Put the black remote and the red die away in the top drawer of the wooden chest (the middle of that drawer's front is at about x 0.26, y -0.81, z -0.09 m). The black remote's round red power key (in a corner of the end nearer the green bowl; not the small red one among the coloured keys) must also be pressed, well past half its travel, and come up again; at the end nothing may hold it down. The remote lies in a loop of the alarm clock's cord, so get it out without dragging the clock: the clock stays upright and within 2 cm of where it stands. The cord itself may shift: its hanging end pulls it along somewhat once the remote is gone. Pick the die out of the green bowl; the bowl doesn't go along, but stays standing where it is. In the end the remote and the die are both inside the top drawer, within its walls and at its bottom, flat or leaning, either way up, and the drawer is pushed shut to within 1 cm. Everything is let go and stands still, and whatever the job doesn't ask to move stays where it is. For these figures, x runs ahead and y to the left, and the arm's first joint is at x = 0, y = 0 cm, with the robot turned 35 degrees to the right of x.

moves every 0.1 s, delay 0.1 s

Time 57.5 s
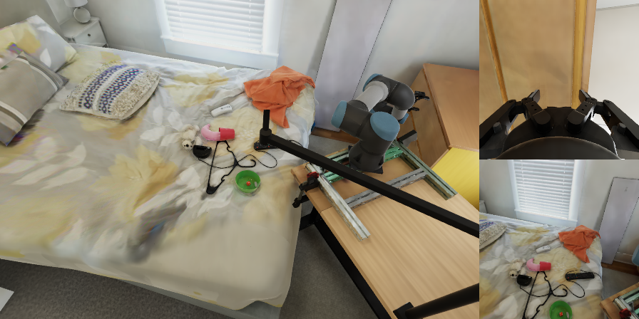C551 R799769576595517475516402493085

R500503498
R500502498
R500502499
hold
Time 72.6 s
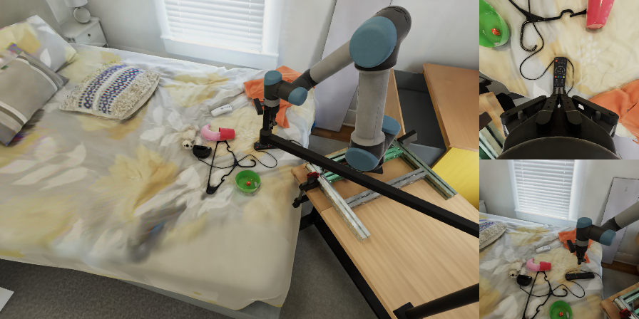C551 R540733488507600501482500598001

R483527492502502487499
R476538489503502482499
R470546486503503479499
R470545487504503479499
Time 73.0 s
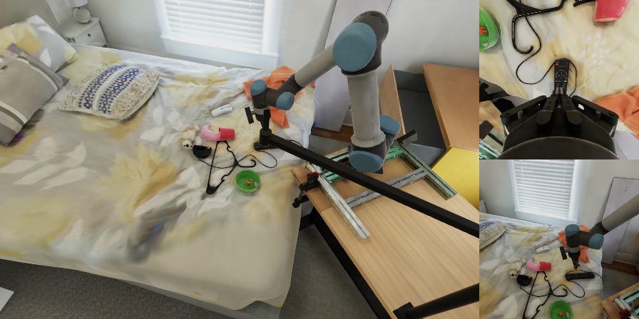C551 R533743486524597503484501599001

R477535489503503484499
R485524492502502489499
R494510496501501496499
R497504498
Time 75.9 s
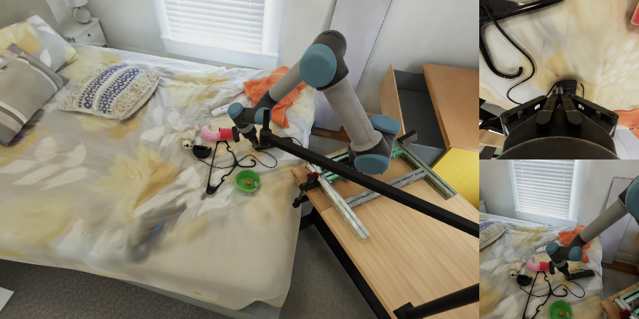C551 R526762482542591505487500599001

hold
R501495501
R501491501
R505484501499500503514
R508480502499500506508
R521476506498500516535
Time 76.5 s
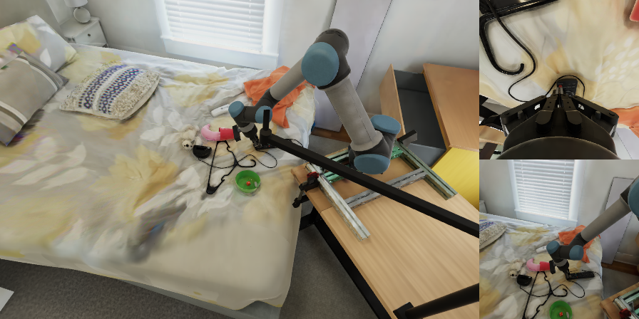C551 R527760482541591505487501599007

R530476511497500523523
R539483515497500527540
R539490518497500526538
R530496515498500519534
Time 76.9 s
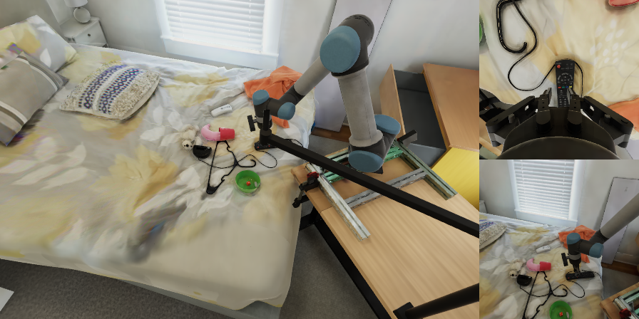C551 R539754486515599501487501599042

R519495511498500513522
R505496506500500506511
R501495503501500503500
R497496502
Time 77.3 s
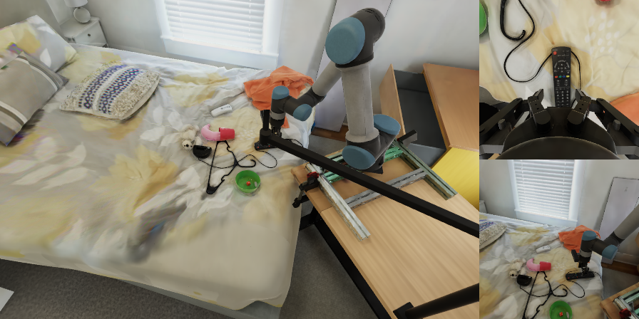C551 R547754489501600499487501599070

R498496501
R498497501
R498497501
R498498501
R498498501
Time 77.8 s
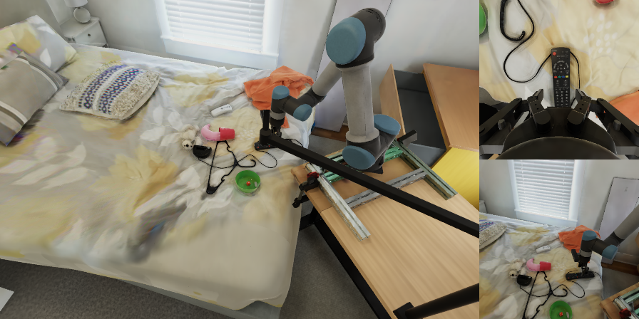C551 R546753489501600500487500599070

R499499500
R499499500
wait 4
R500507501
R500514502499498500500
R501525503
R501531503500497500500
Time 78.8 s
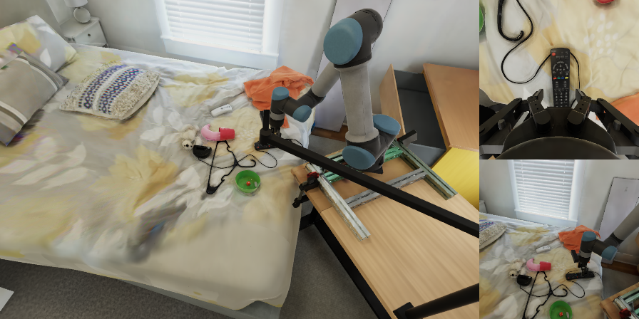C551 R546756489500600500486500599070

R502531502
R501526501
R502517501
R501512501
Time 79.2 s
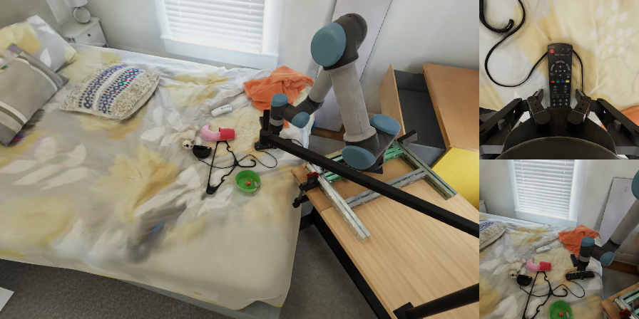C551 R546765490500600500484500599070

R502506500499500500460
R501504500499500500460
R502503500500500500460
R502502500500500499460
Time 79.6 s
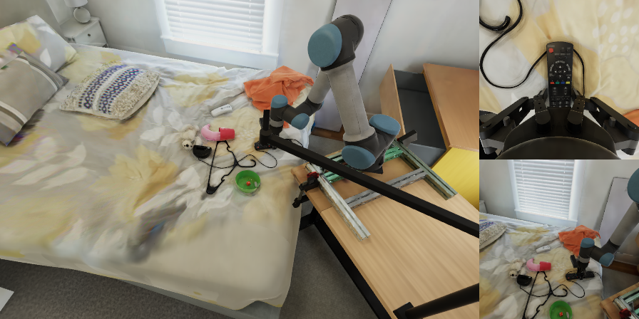C551 R546767490499600500484500599050

R500500500500500500460
R500500500500500500460
R499497500500500500460
hold
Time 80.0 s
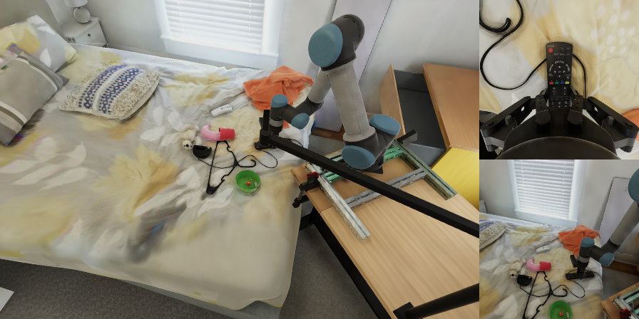C551 R545766490499600500484500599047

hold
hold
hold
R501496500
R501491500
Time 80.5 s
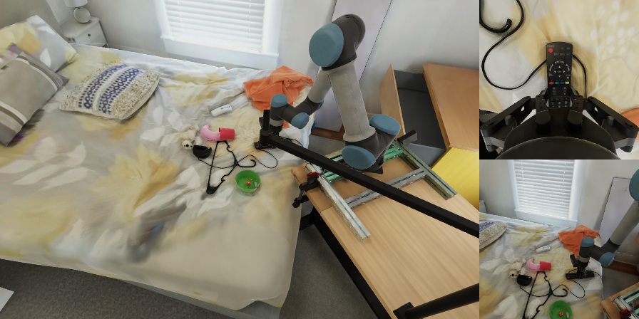C551 R545766490499600500484500599047

R501478500
R500468500
R500461500
R500460500
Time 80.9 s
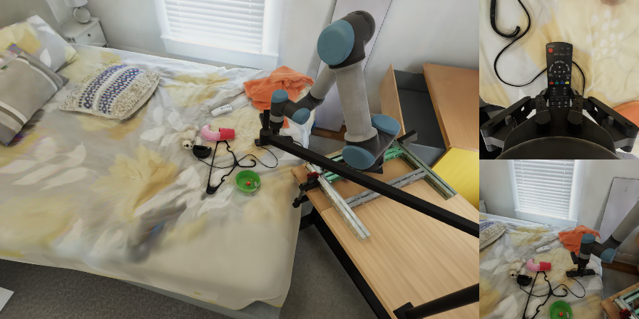C551 R546757490500600500484500599047

R500470501
R500479501
R500491501
R500495501
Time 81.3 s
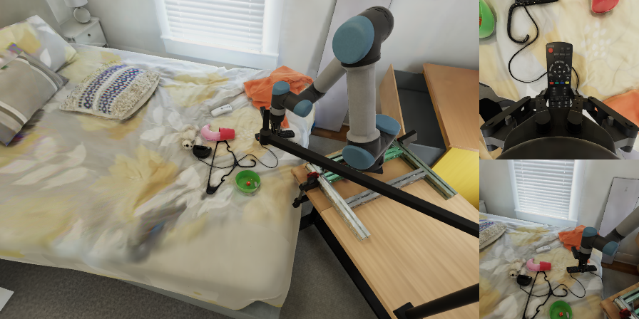C551 R546748490500600500484500599047

hold
hold
hold
hold
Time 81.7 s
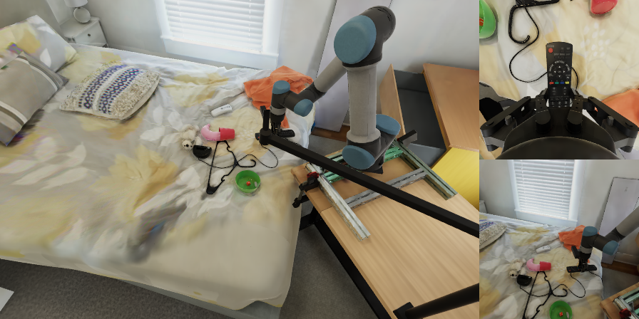C551 R546747490500600500484500599047

hold
hold
R504494502
R507489502
R519477508
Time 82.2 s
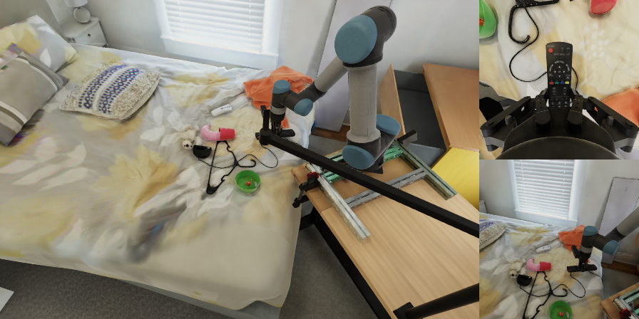C551 R546746490500600500484500599047

R529469512
R545466524500506500490
R554469532500513500490
R561480541500518500490
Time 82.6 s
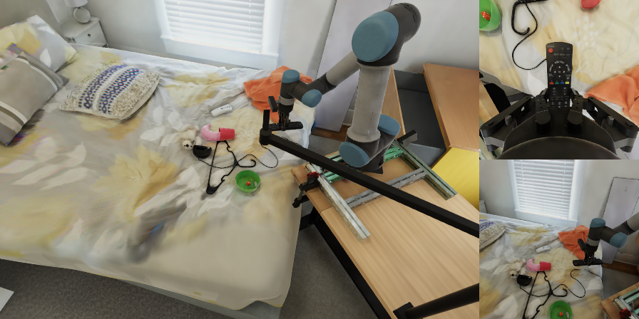C551 R558735496500600500488500599047

R562488544500518500490
R563495543500517500490
R565495541499517500490
R567496537499517500490
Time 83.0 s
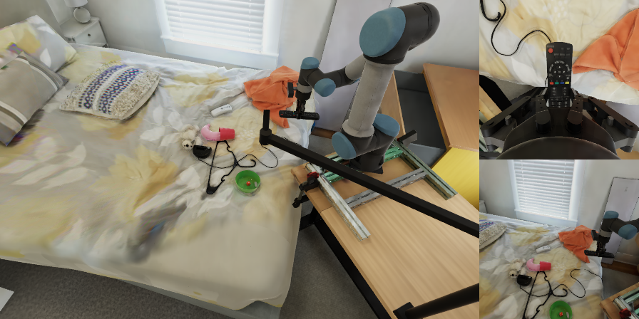C551 R581730512499600501511499599047

R568496535499518500490
R569497531500517500490
R571497529500517500490
R572498525500516500490
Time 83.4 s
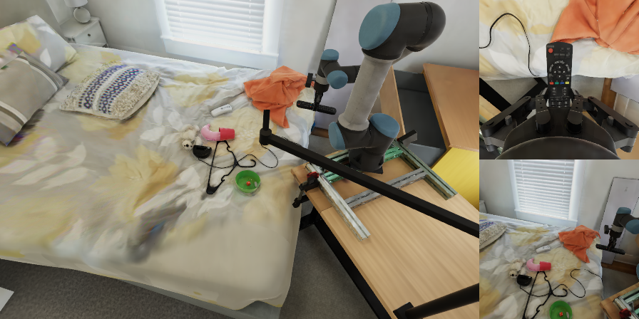C551 R606728525500600501532499595047

R573498523499516500490
R573498521500517500490
R574498520500520500490
R575499517500522500490
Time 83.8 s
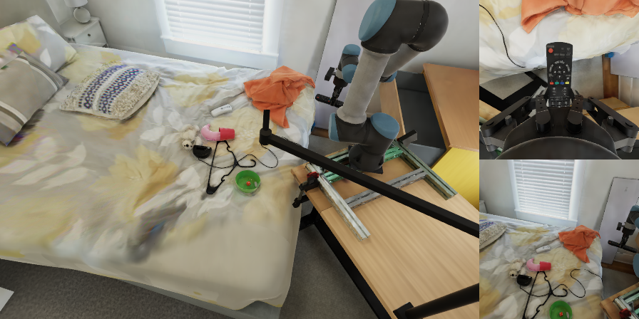C551 R633727533500600501552499586047

R576499516500523501490
R576500514500523501490
R576500512500523501490
R575501510500523500490
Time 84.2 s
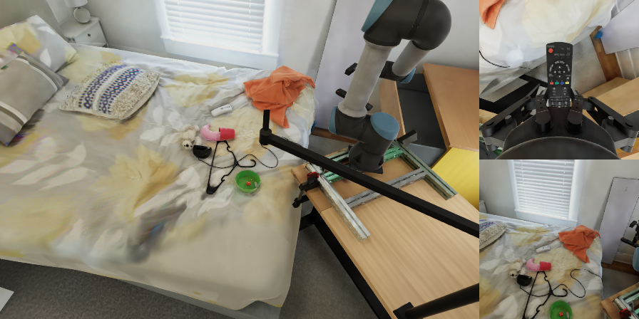C551 R661726538500600502574499568047

R576501508500522501490
R576502506500522501490
R577502505500521501490
R576503503500521500490
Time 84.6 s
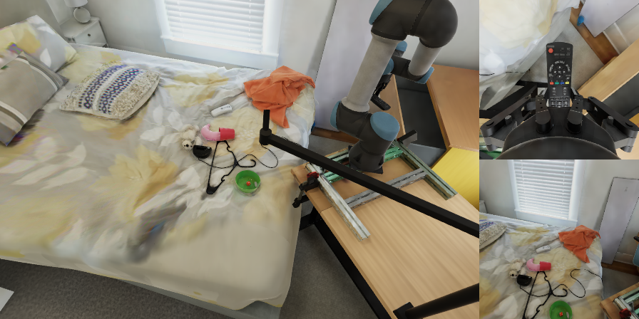C551 R689726541500600502589499545047

R576503503500520501490
R576503501500520501490
R577503500500520501490
R576503499500520501490
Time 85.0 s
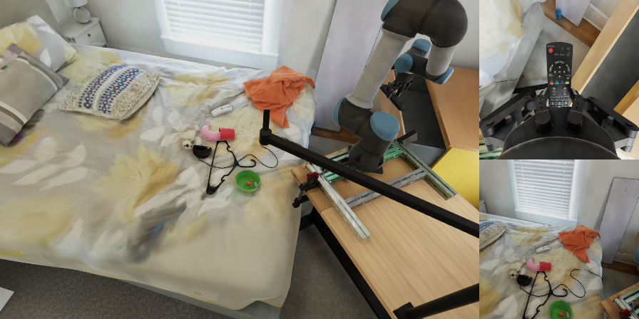C551 R717725541501600503598499521047

R577504499500520501490
R576505499500520501490
R576507498500520501490
R570518498500521501490
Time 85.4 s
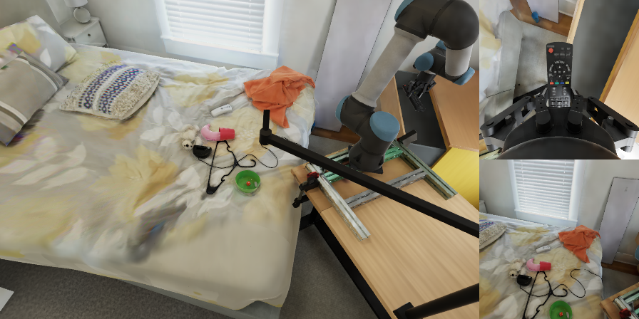C551 R746726540501600503600499496047

R564529499500522501490
R547550500500514501490
R536562500500506501490
R517575499
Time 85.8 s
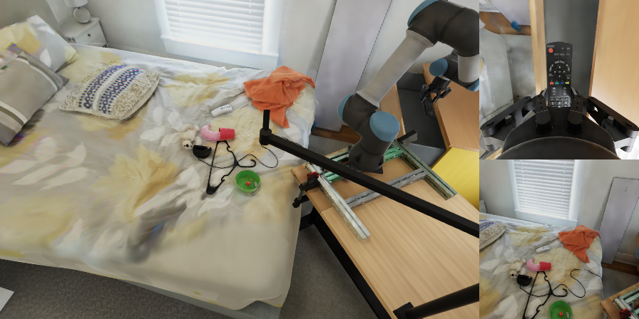C551 R767737540501600503597499474047

R508578499
R499581499
R499582499
R498579499
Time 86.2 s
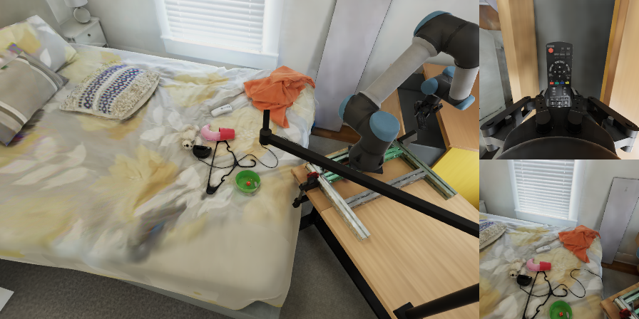C551 R771764540501600503597500474047

R498577500
R498563500
R498552500
R498535499
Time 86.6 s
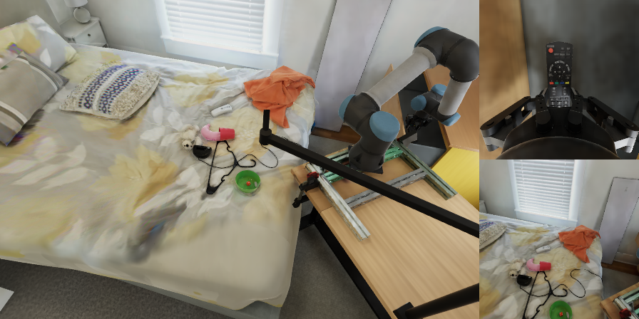C551 R771788540501600503597500474047

R497527499
R498517499
R498514500
R498509500500500500515
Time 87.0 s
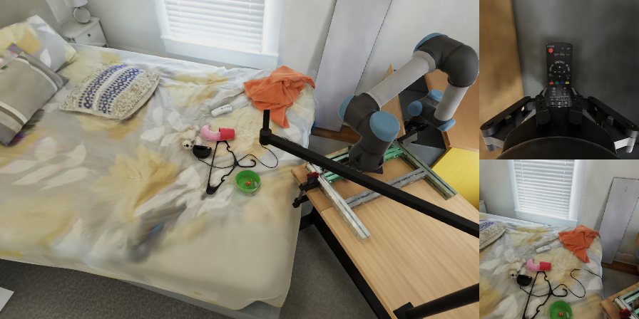C551 R771796539501600503597500474047

R497507500500500500515
R497504500500500500515
R496505500500500501510
R496505500
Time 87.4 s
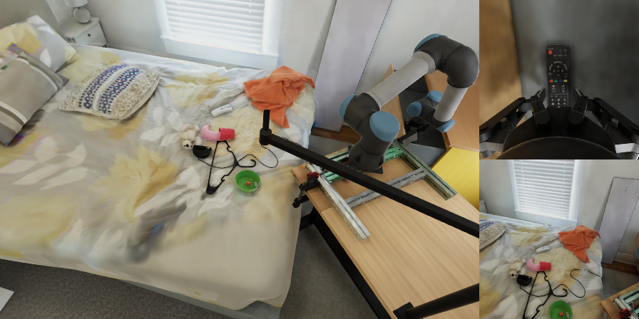C551 R771797539502600503597499474062

R497503500
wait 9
R500494500
R500487500
R500468500
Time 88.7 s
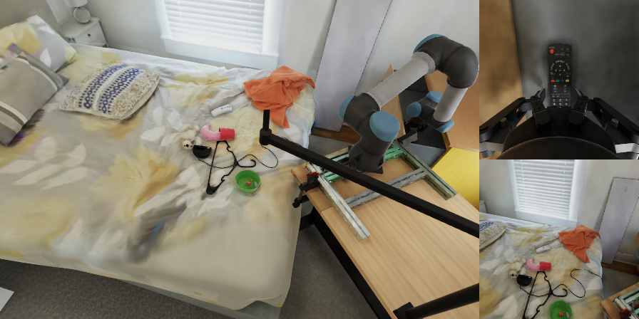C551 R770797539501600503597500474062

R501453500
R502433501
R503424501
R503417501
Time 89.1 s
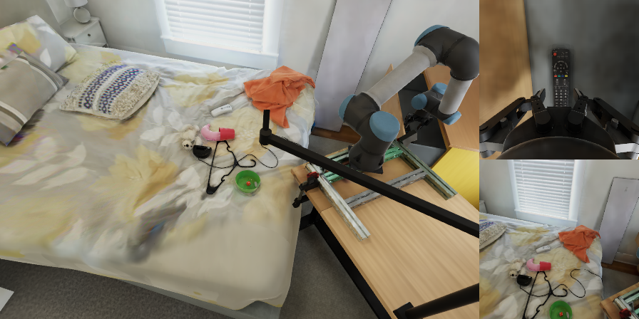C551 R770781539500600503597501474062

R503418501
R500418501
R497418501
R482426500500499499500
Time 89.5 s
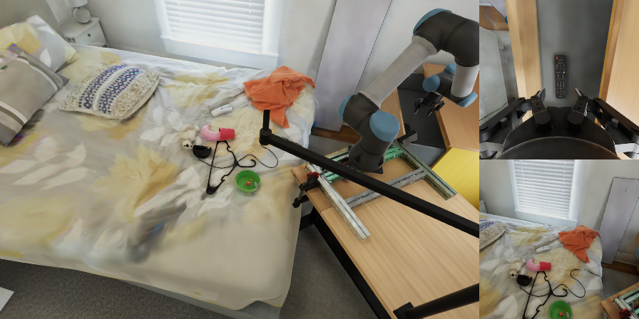C551 R769753539500600503597501474062

R470434499500497499500
R449453498500492499500
R439465498500488499500
R428481498500487499495
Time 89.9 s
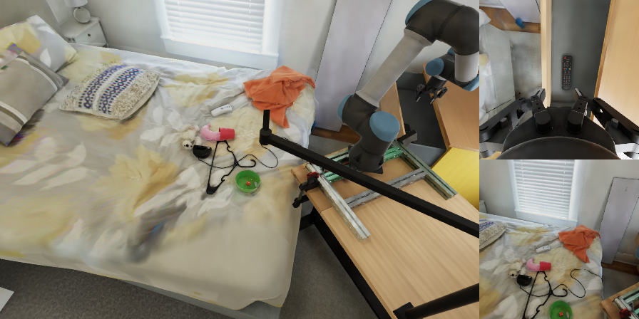C551 R756732539500600502598501480062

R427488498500488499495
R425494497500488499494
R425494497500488499500
R425494497500488499500
